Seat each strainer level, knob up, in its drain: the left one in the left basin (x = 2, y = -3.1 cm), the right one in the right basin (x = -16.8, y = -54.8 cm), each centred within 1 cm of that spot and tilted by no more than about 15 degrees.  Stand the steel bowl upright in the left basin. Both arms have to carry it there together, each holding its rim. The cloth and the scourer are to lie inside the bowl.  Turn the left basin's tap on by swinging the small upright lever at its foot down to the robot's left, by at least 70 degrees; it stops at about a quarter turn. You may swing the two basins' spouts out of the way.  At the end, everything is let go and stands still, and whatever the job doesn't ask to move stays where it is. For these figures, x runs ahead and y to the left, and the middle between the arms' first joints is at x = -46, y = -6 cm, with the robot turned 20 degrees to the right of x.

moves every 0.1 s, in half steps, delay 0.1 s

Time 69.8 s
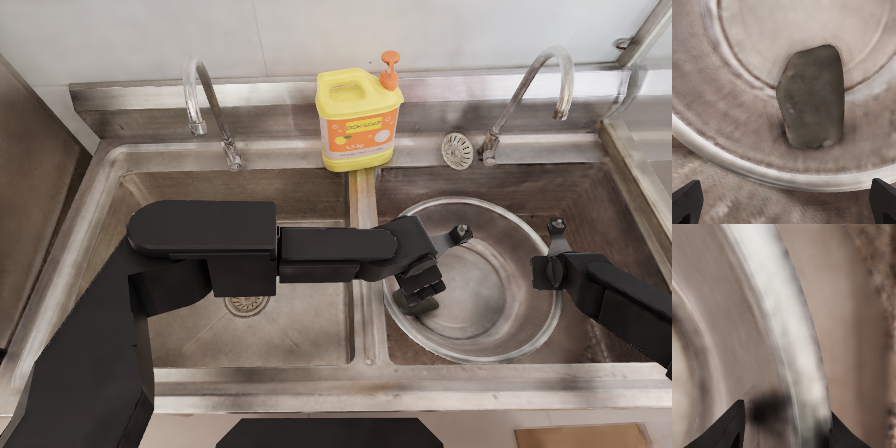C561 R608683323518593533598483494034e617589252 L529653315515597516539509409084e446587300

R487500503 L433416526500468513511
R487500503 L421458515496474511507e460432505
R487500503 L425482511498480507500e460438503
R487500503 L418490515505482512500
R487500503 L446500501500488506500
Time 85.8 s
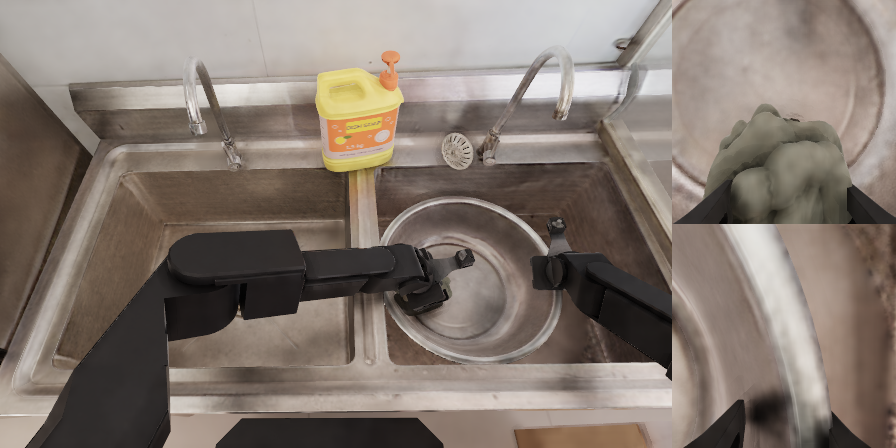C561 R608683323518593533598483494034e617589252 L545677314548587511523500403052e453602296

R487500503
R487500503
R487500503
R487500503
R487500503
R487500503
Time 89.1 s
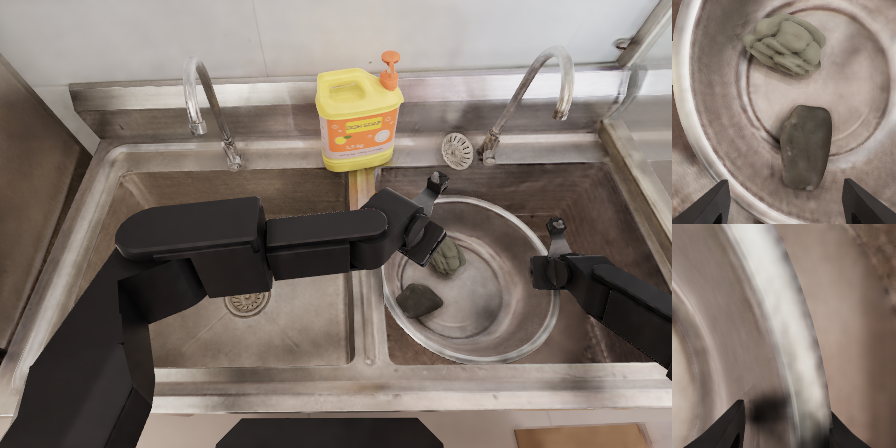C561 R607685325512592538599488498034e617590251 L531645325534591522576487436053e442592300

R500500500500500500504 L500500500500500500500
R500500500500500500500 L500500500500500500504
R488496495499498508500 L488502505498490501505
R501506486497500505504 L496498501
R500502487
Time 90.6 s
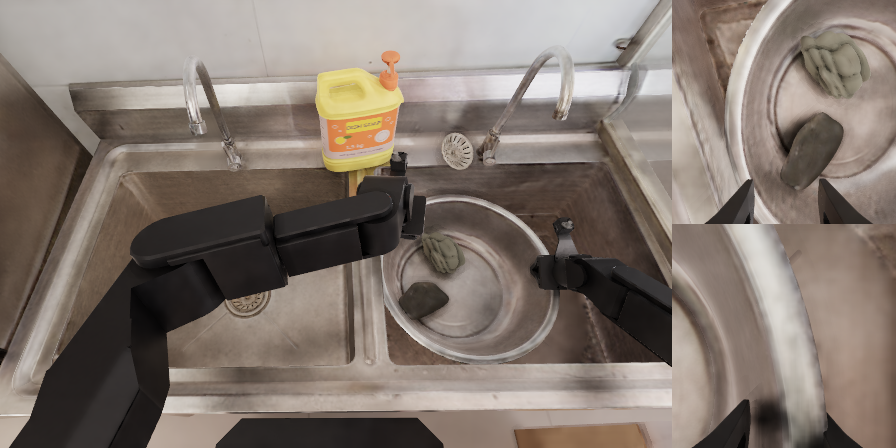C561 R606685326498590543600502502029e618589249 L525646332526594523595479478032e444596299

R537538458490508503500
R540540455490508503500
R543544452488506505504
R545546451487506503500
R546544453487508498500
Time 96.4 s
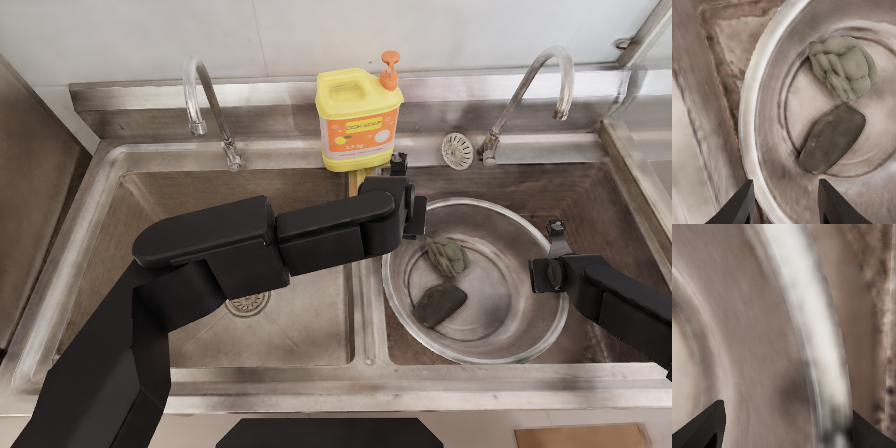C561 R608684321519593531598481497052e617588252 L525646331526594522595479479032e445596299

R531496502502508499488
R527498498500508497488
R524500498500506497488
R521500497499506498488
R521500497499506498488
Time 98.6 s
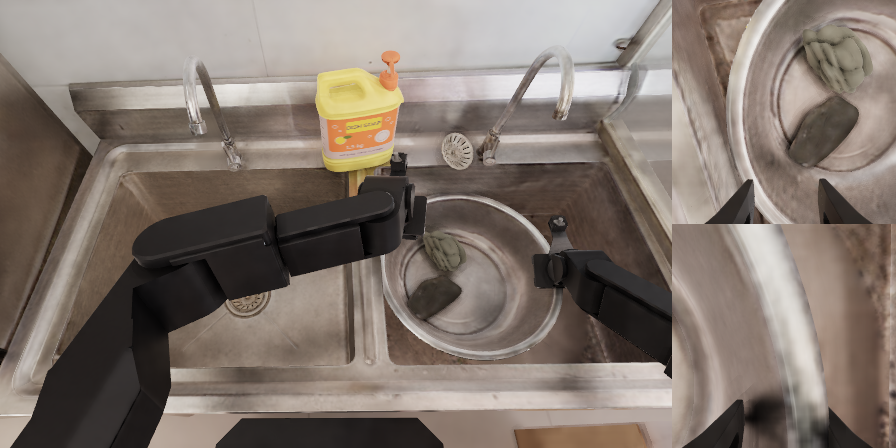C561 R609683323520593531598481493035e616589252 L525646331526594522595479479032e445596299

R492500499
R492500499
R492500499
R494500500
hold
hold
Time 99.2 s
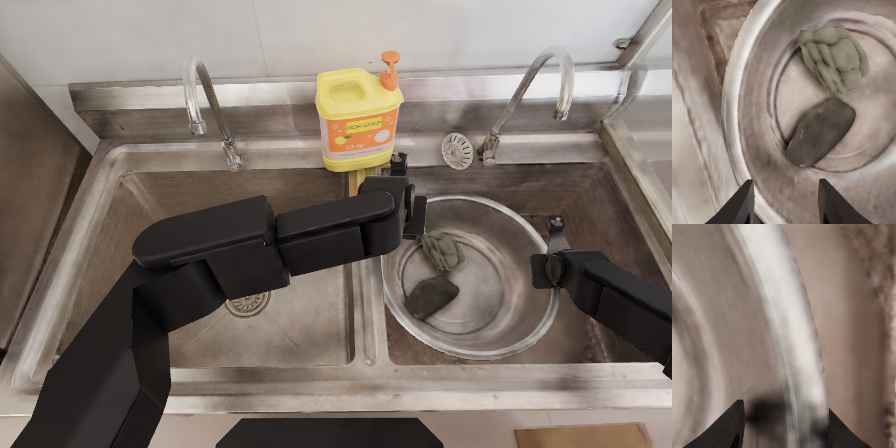C561 R608683323519593531598482494035e616589252 L525646331526594522595479479032e445596299

hold
R510506497
R519510492
R530518485
R537524479
R545530472497506497500
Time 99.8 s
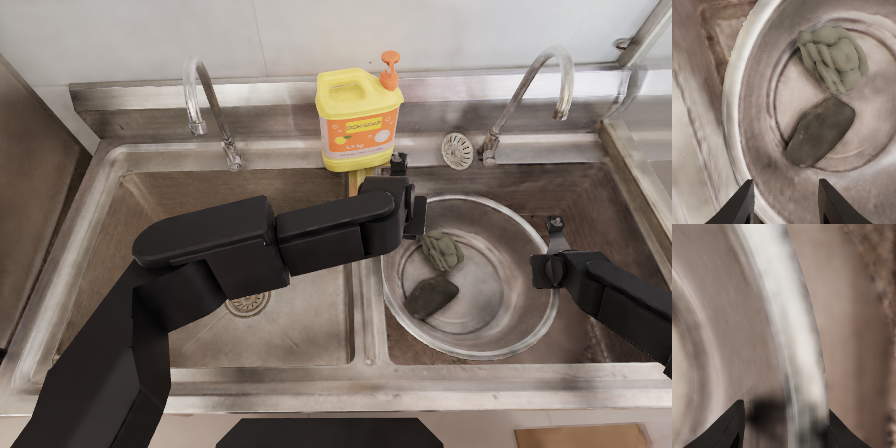C561 R608684324517593533599483496035e616589252 L525646331526594522595479479032e445596299

R547536465496506495500
R548536464493506495500
R551540461492506497500
R556542460492508497500
R557544456492508497500
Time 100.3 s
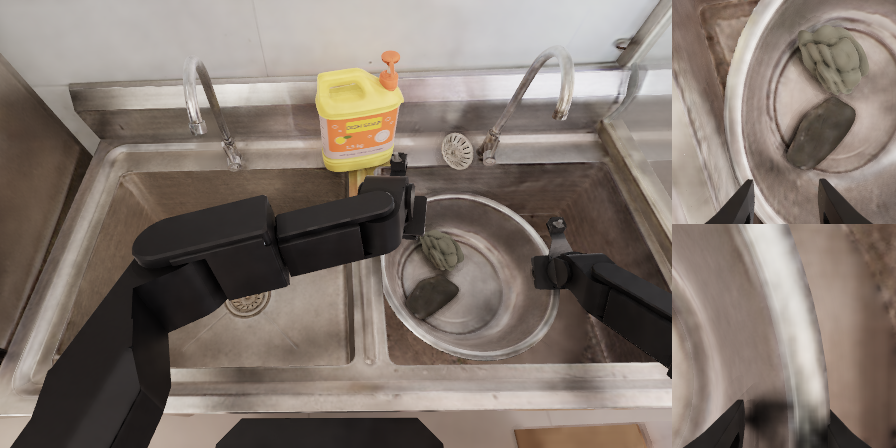C561 R608685324513592536599487499035e617589251 L525646331526594522595479479032e445596299

R560546456490508498500
R562548455489508499500
R560546454489510496500
R559546452487510498500
R559548452487510500500
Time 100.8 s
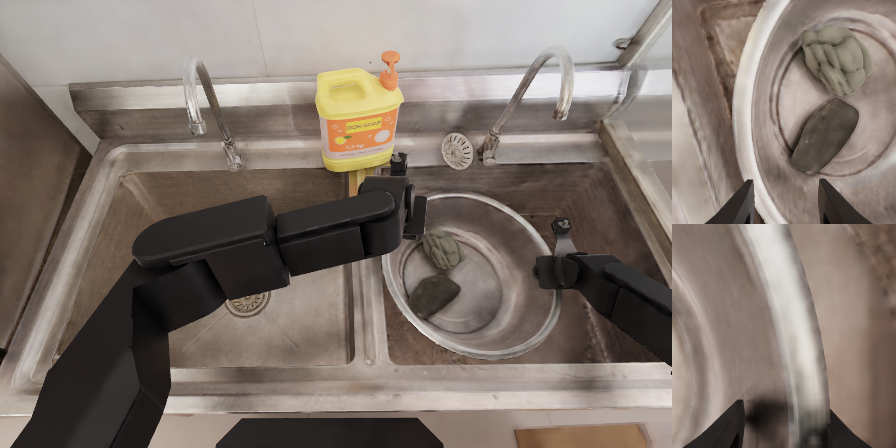C561 R609686325507593537600493500035e617590251 L525646331526594522595479479032e445596299

R556548452487510500500
R552548453489510499500
R550546454489510496500
R548544454488510492500
R548542454488510492500
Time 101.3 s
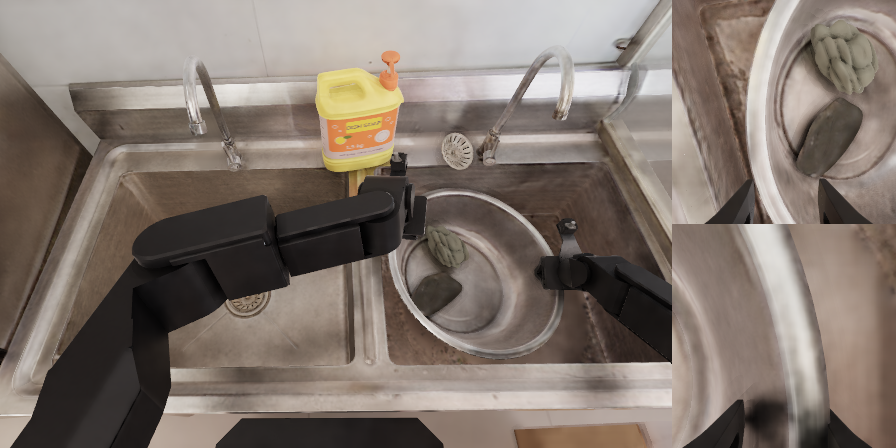C561 R610687325501593537600499500035e617590250 L525646331526594522595479479032e445596299

R546542453488510492500
R546542453488510492500
R546542453487508490500
R545542454487508490500
R545542454488508492500
R550544454488508495500
R556546452487508498500
R561546451486510499500
R562548450487510500500
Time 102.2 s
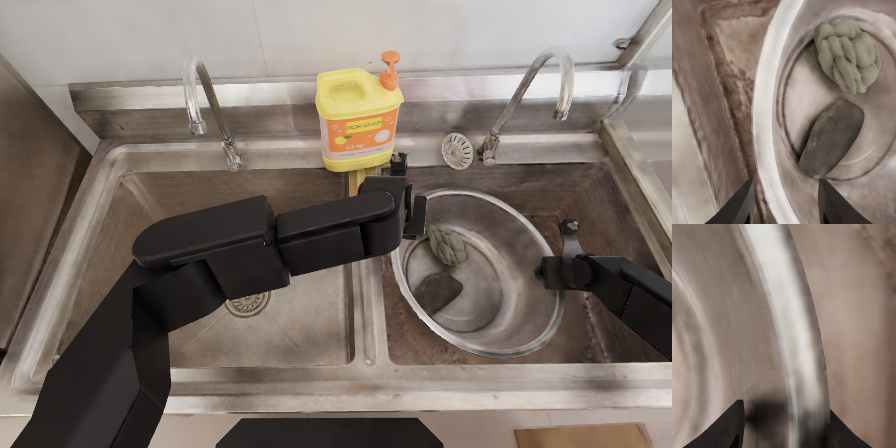C561 R611688325497593538600503501035e617591250 L525646331526594522595479479032e445596299

R562548450487510500500
R561548448486510499500
R559546449486510499500
R559548449486510499500
R556548449486508499500
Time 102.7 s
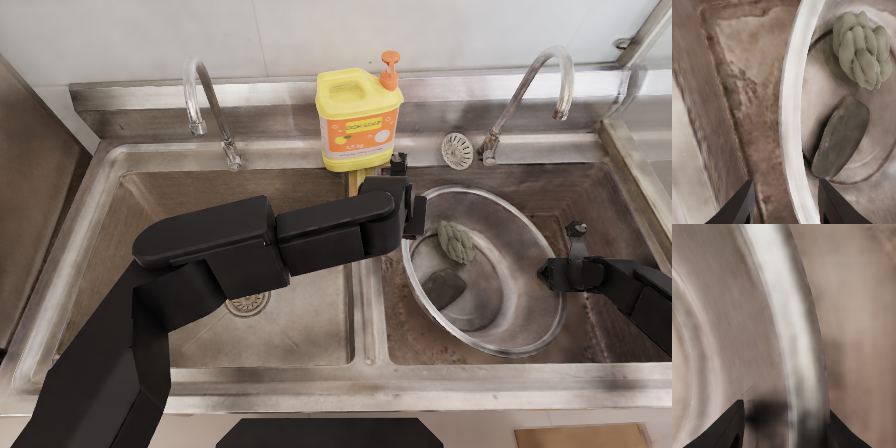C561 R613690325488592537599512500035e616592251 L525646331526594522595479479032e445596299

R553548452486508499500
R551548451487508498500
R548546451486508496500
R545544451486508493500
R545542451486508493500
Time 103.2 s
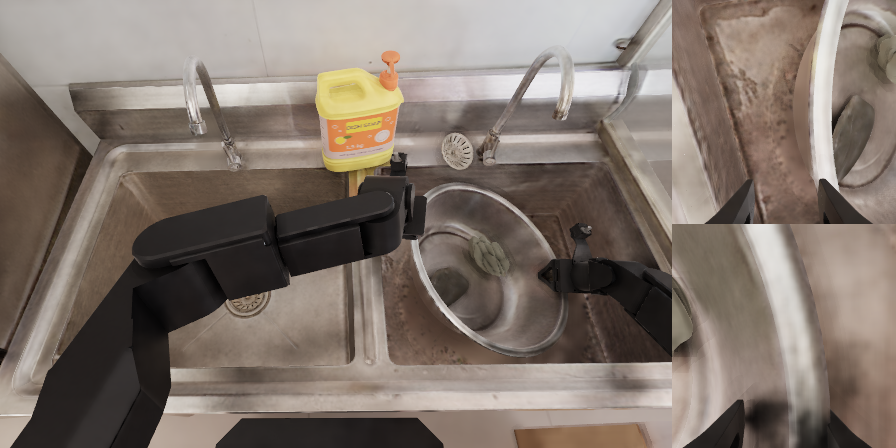C561 R613691325482591537598519501035e616594251 L525646331526594522595479479032e445596299

R545542451487508490500
R543542452487508490500
R542540451487506490500
R542540451487506490500
R543540452487508490500
R543540452487508490500
R543540452487506490500 L512502508500502497500
R543540452487506490500 L523502515502504496500
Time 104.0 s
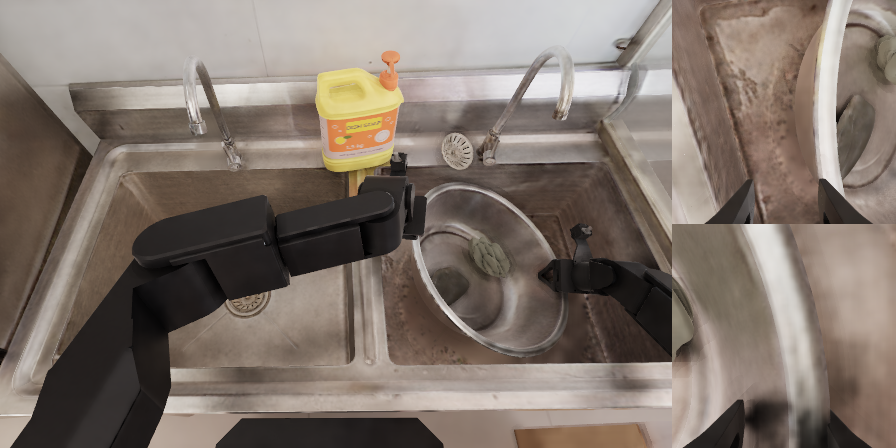C561 R614692325482591537598520500035e615594252 L526646332526594522595479478032e445596299

R543542452487508490500 L526506518500500494500
R543540452487508490500 L526512518500500494500
R542540451487508490500 L517524514
R542540451487508490500 L511534509
R542540451487506490500 L508534506
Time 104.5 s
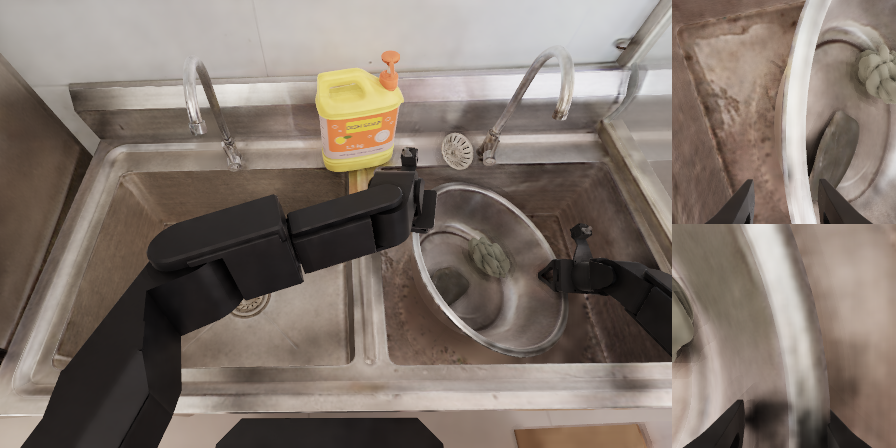C561 R614692325481591537598520500035e615594252 L531648335530593523594476476032e449597298

R542540451487506490500 L507530505
R543540452487508490500 L504524505
R543540452487508490500 L500518503
R542540451487508490500 L501516502
R542540451487506490500 L503518500
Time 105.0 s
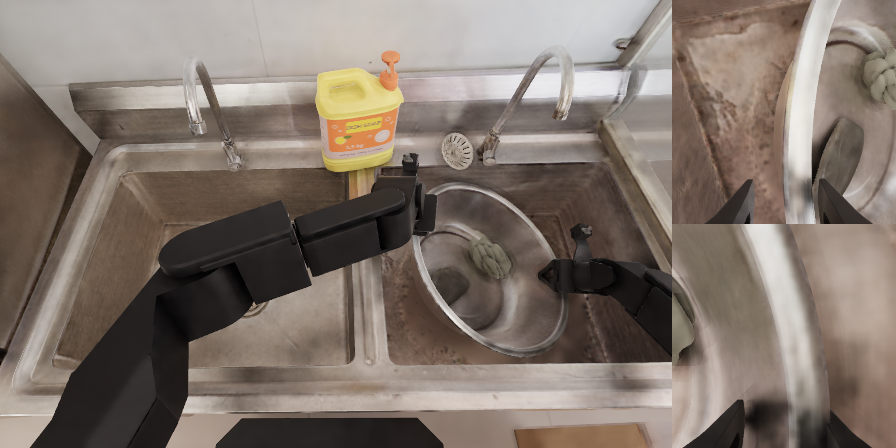C561 R614692325481591537598520500035e615594252 L533653337530593522594475477032e452599297

R542540451487506490500 L506522500
R543540452487508490500 L504522502
R543540452487508490500 L501518502
R543540452487508490500 L498510501
R542540451487506490500 L499508498
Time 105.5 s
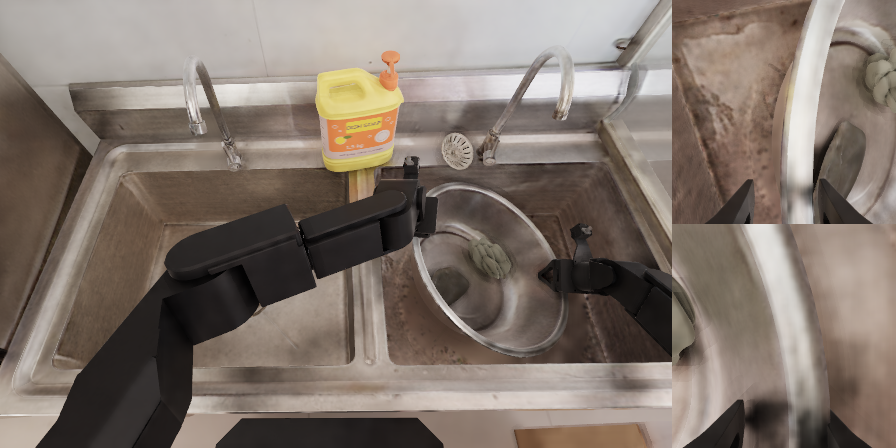C561 R614692325481591537598520500035e615594252 L534655337530593522594475477032e453601296

R542540451487506490500 L499506498
R543540452487508490500 L499506498
R543540452487508490500 L499506498
R542540451487506490500 L500504500
R543540452487506490500
R543540452487508490500
R543540452487508490500
R542540451487508490500
R543540452487508490490 L500500500502500499468
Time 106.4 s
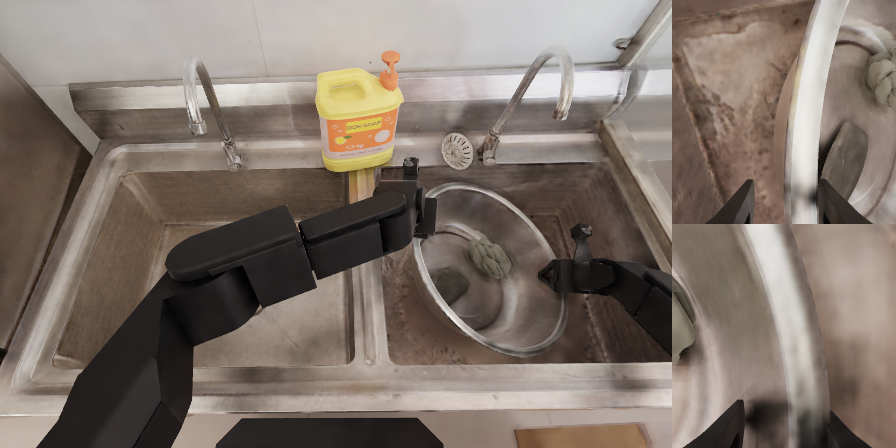C561 R614692325481591537598520500035e615594252 L534656337530593522594475477032e453601296

R542540451487506490490 L500500500502500499468
R543542452487506490490 L494502500500500500482
R543542452487508490490 L493502501498500501488
R545542451487508490490 L491502502498500501488
R543542452487508490490 L494500502500500500488
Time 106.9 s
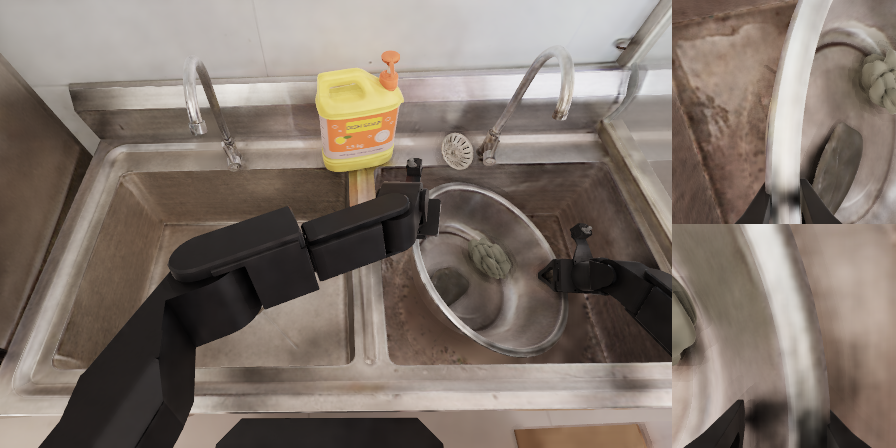C561 R613691325481591537598520500035e616594251 L535656337531592523594475477013e453602296

R543542452487508490490 L494500502
R543542452487508490490 L493500501
R543542452487508490490 L491502502
R543540452488508489490 L491502502
R543542452488508489490 L491502502
R542542451487508490490 L491502502
R542542451487506490490 L491502502
R543542452487508490490 L491502502
R531520468492504494490 L496500501
R520498486496502498490
R508480501498500501490 L497500500
R506454492493502498490 L489484496493500495490
R509432479488504495490 L484466493487500490490
R508436485 L493460495491502489490
R511432488496502498469 L499448496494502490490
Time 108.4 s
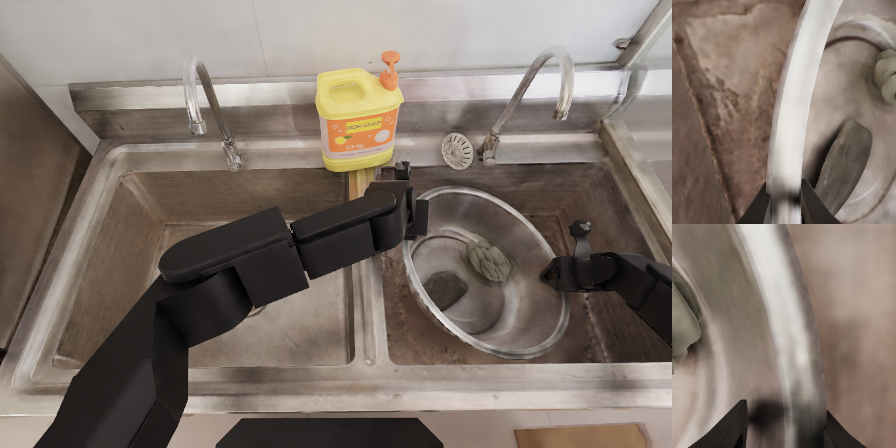C561 R611686322482594529598519500031e617590249 L530657336531594516594472481013e450603296

R509430479489504496470 L495444491490502488490
R510432487495502497471 L499444496494504487490
R507430489495502497471 L497442497494504487490
R504428480489504496472 L494442492490502488490
R507430484492504497472 L496442493492502488490
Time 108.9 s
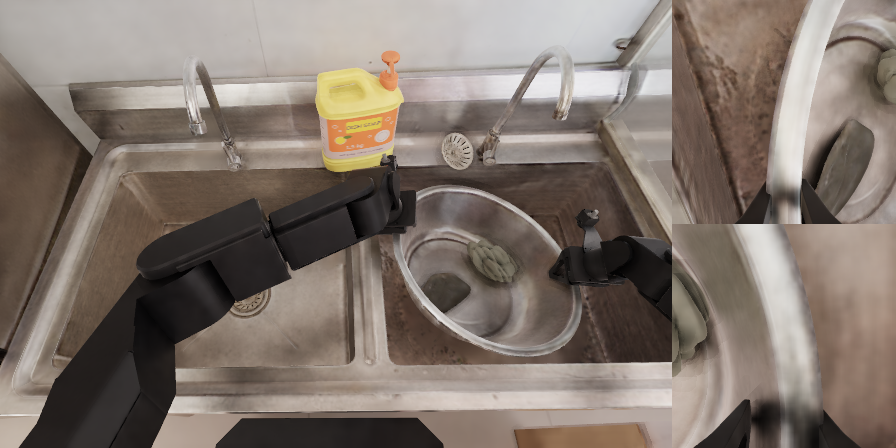C561 R609673318483597518598518498028e621582245 L525652334537593506592465485013e443601297

R507428486493504498473 L498440494494502487490
R504424483489504496490 L494440490490502488490e471472509
R504428486493504498490 L495440491492502488490e474470509
R498424491496502498490 L492434497495502488490
R501422486492504497490 L491440489491502487490
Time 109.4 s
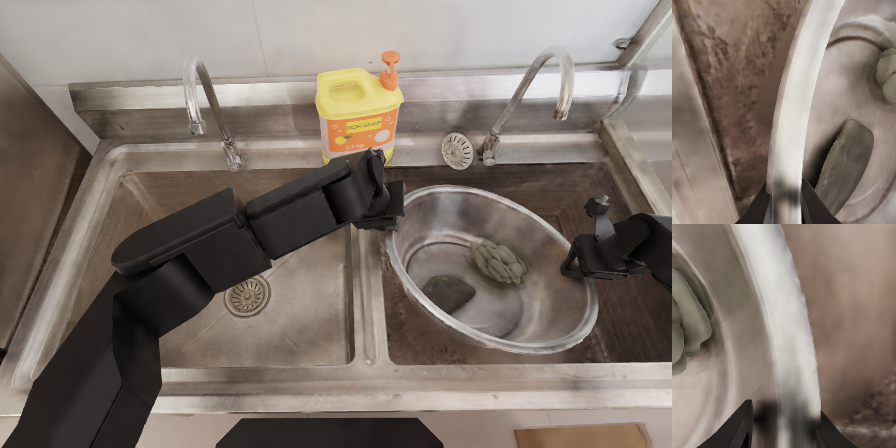C561 R606659314485599506599516495026e622576241 L521645331543590496590457490013e436599298

R500424487495504494490 L491442489493502485490
R503448495 L500452494498502491490
R502458496503502497490 L499456493501502492490
R505458493500502497490 L497458490501500492490
R502454496 L495456488501500492490
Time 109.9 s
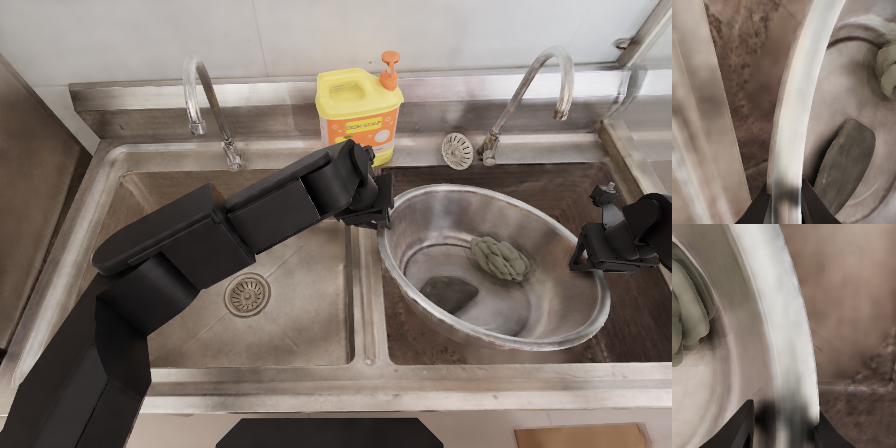C561 R603647311487599500599513494025e623572239 L518640329547587490587452494013e431598298

R503460497503502497490 L498460489501502492490
R506468495 L499466490501502492490
R509470495 L502468493501502492490
R510472494503504497490e502478487 L503470492501502492490
R510474494502502496490e502478490 L503470492501502492490
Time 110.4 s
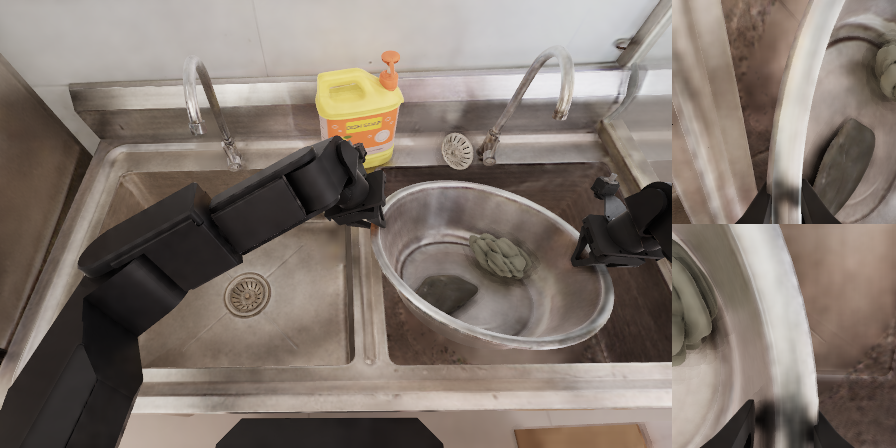C561 R600641311488599499599512495025e623571238 L515636328550586490586449495013e427598298

R510476494 L502474490500502494490
R511484491 L502476487
R512486492 L505480490
R513488494 L508480494
R515490495 L508482494
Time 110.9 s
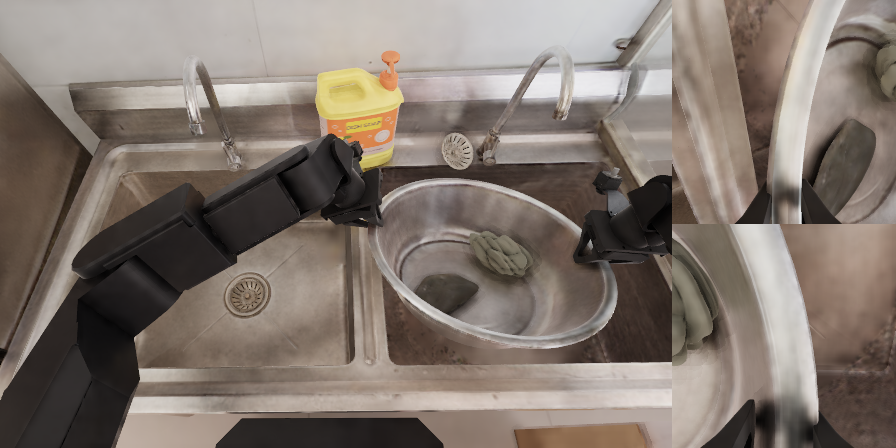C561 R599638311489599499599511495024e623568238 L514634327551585490585448495013e425599298

R515492495 L508482494
R515490495 L508482494
R516494497 L508484494
R513496500 L506484498
R511500498 L504486499
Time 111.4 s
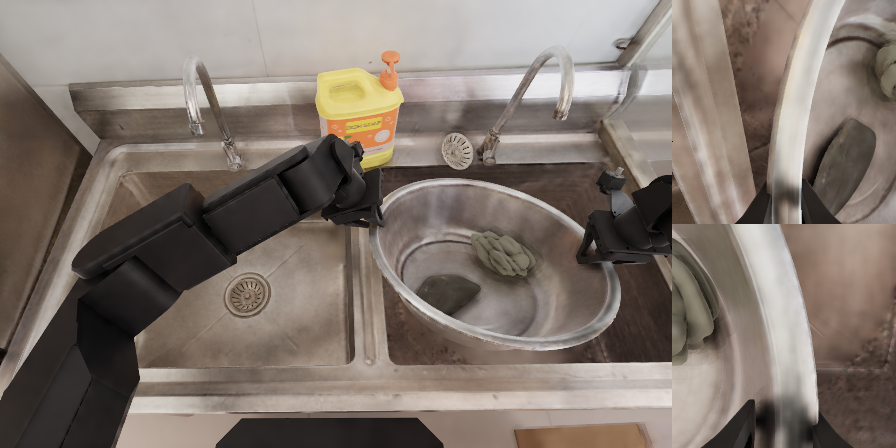C561 R599637310489599499599511495024e624568237 L514634327552585490585447495013e425599298

R510500499 L504488499
R510500499 L503488500
R507500499 L503490500
R504502499 L504492502
R504504499 L501494502
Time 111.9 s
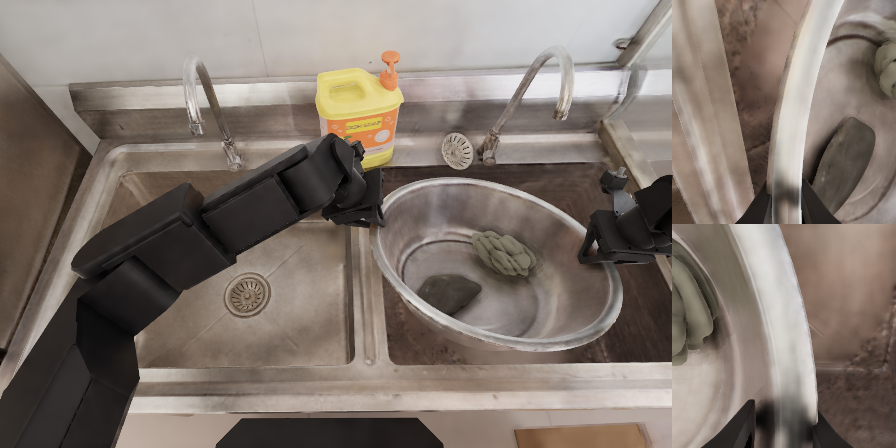C561 R600637310489599500599511495024e624568237 L515633327552585490585447495013e425598298

R504504499 L501496502
R504502499 L501496502
R504502499 L501496502
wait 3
R479478497506500498490 L475478492506498495490
R456452498512496495490 L452458483513494494490
R431430496517490496476 L428448477518494493490
R418426494519488494475 L417454479520494493490
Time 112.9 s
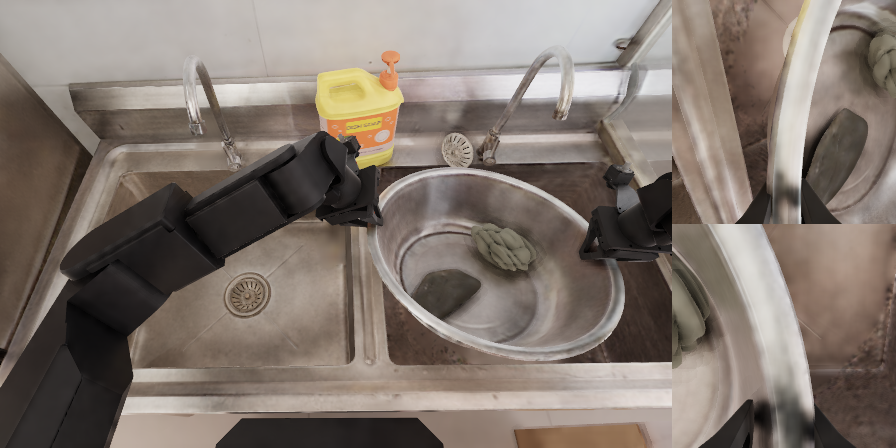C561 R597631311493600505599508494026e624567235 L511626324555583495583444493013e420598297

R421436494517484496475 L421466475518492493490
R425444493516482494490 L428476472518490493490
R431452493513486494490e495476512 L433486473515490493490
R425454496515482493490e490472522 L428492472515488493490
R421454499513480491490 L424498470516486491490
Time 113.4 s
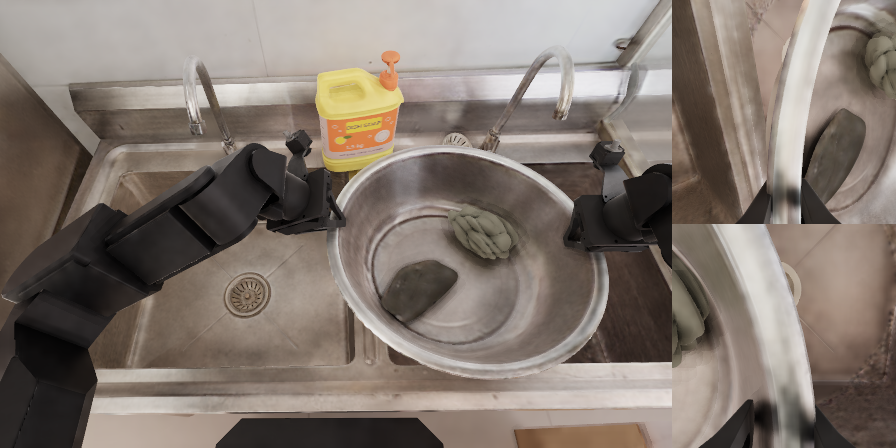C561 R583617310498598520600502501025e624563235 L496615317561578511579440489013e403601291

R418458499515480490490 L422506464515484493490
R441476498508484494490 L445510476510488497490
R441474498509482492490 L449512478512488495490
R433468499513482491490 L441516474513484494490
R413466500515478490490e472456550 L422516464516482491490
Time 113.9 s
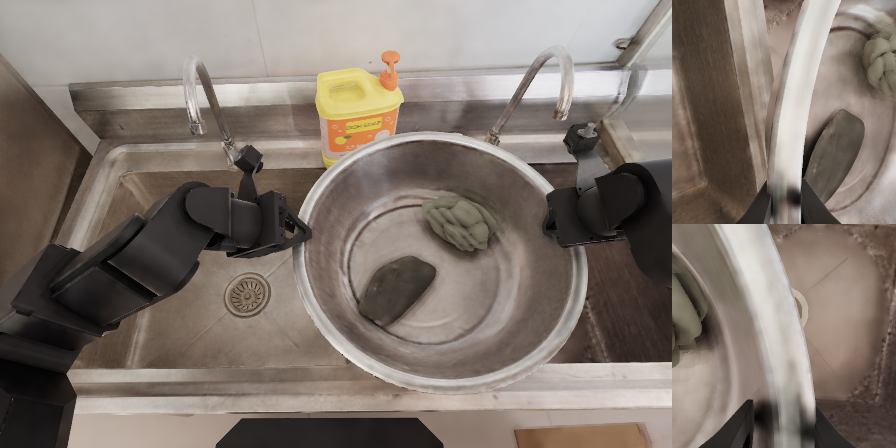C561 R571608310503595532599493510026e621559241 L484612310566571526575435488013e391608282

R411470500512478490490e463448558 L422520467513484494490
R413470500511480488490 L424522473510484494490
R412476502509480489490 L422528477509484495490
R436488496505484493490 L444524484506488498490
R436494499503486495490e457458548 L444528490503488500490
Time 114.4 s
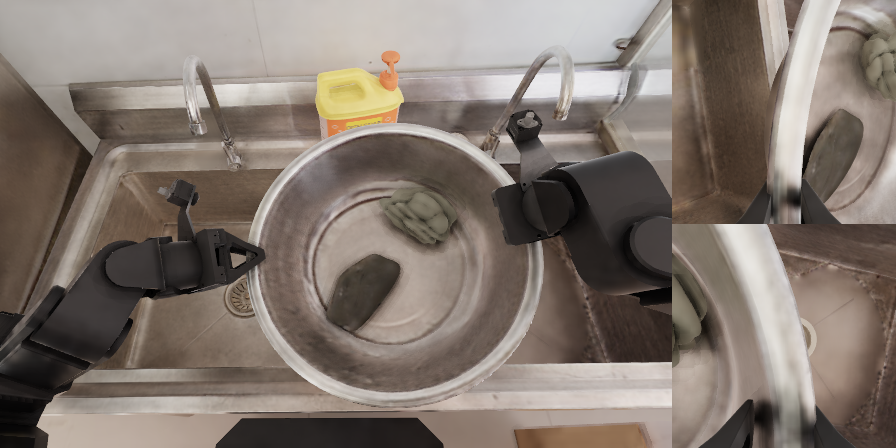C561 R553602312506590543597484520025e613550254 L468613303568562540571430489013e378618264

R429494503503488495490e444450558 L437530494503490497490
R407494506502484490490 L418538491500486497490e432508390
R433502499499488493490 L443534491497490503490e452496425
R439508499498490494490 L442534500495492504490
R430512504496492495490 L436538502497494500490
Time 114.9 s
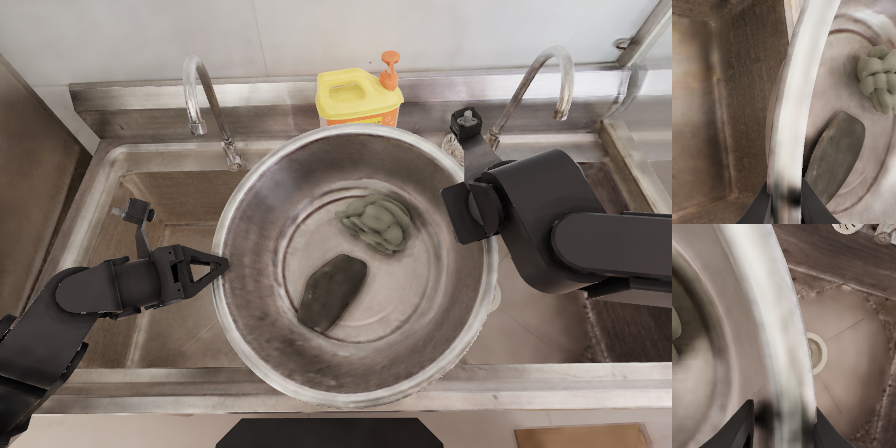C561 R540600314508588546595479524025e601543266 L455615302568557547568428489013e367620246

R410516509496488495490 L416550501493490501490
R436516505496490495490e438482548 L439544502490492503490
R441512505497494497490e439482542 L444542506491492502490
R430506510498494494490 L436542505494494500490
R411514513495490494490 L418550502491492502490
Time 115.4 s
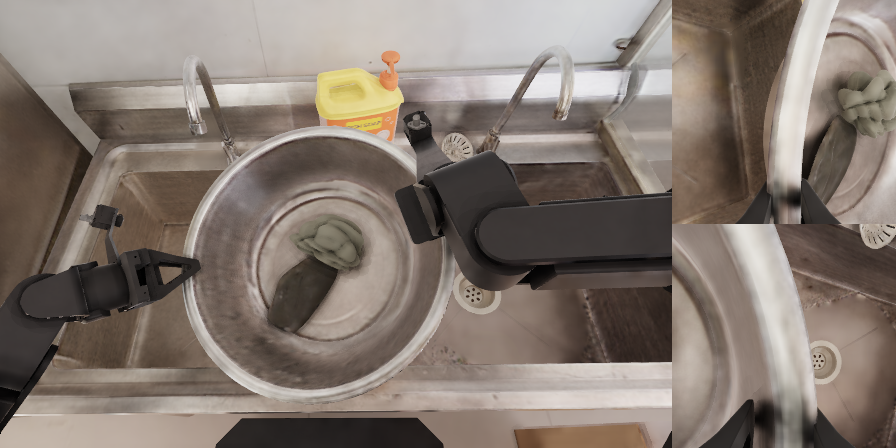C561 R527603316508588546594477527025e589541277 L443619303568555549567426489013e361619231

R437514506496492495490 L442544500490492503490
R441516505496494498490 L445544500490492501490
R430514507496494498490 L438544501492494499490
R410518511495494497490 L418550502490492501490e476464439
R439514505495496497490 L440542501490494503490e482470460
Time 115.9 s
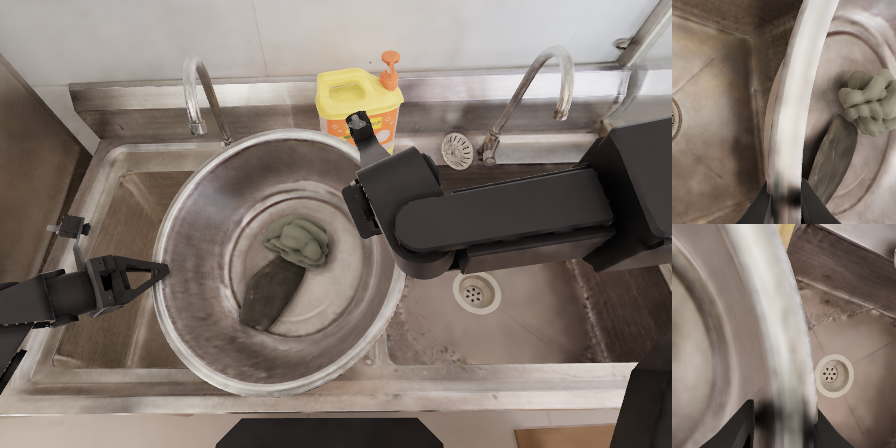C561 R512606319509588546592474531025e574541286 L429625303568554550565425492013e356616217

R442518513493492498490 L448546497488490505490
R440528519490490498490 L448552495485490505490
R426540524488490495490e425512530 L437564494482488507490
R445526513490494498490e443502520 L454552495487490506490
R456526519489492496490 L467554492482490507490
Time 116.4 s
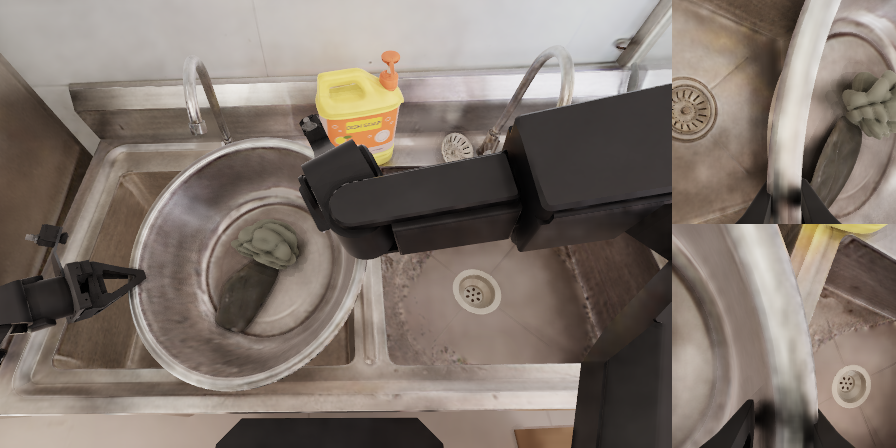C561 R500612324509591541589474537025e562544293 L418631304564557551566425501013e354612210

R457540529485486497490 L473560487478488511490
R453550535483488496490 L471566485474486512490
R459558532479488497490 L480568480472488513490
R463558537479488497490 L487568482470488515490
R470546533482492497490 L493554485476490515490
